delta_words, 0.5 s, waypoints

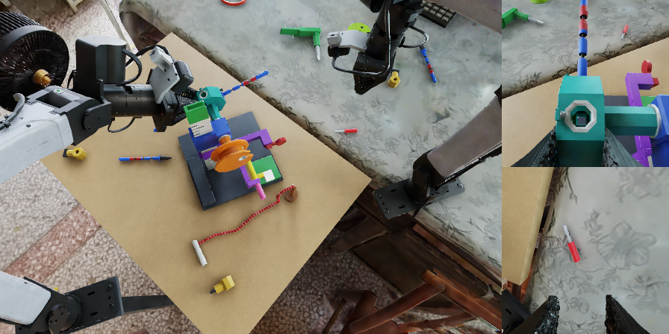R 231 571 417, -9 98 -18, 37 20 91, 32. L -118 529 352, 80 51 32, 37 0 -93, 26. Camera 709, -2 93 37, 100 2 0

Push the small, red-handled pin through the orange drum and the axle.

R right 48 down 29 near 22 tipaway 2 ccw 12 tipleft 25 close 1 L right 0 tipaway 0 close 4
